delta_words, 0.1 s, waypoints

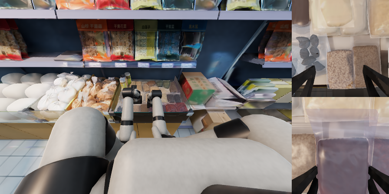R 68 590 455, -1 94 34, 100 1 1, 65. L -89 522 460, 1 86 51, 100 -1 0, 74. Base. Camera 644, 0 72 70, 100 0 0

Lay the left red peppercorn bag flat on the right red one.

R right 4 down 3 near 2 tipaway 0 close 3 L right 1 tipaway 0 open 2 B499500500
